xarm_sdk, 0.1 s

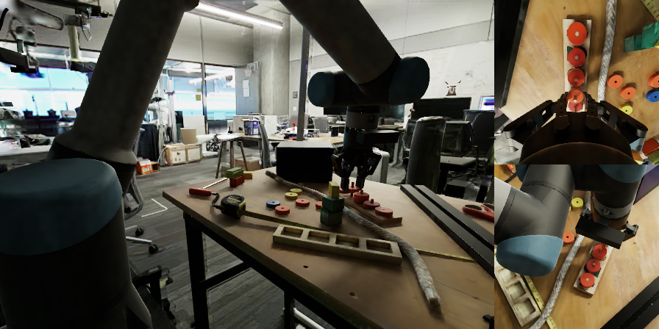R 630 17 49, 5 10 -99, -89 46 0, 33. Camera -1 -319 250, 61 76 -21, 78 -63 -2
arm.set_servo_cartesian([630.2, 16.7, 48.9, 179.9, 6.2, -117.3])
arm.set_gripper_position(329)

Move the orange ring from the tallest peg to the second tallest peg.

arm.set_servo_cartesian([630.2, 16.7, 37.8, 179.8, 6.2, -117.3])
arm.set_gripper_position(0)
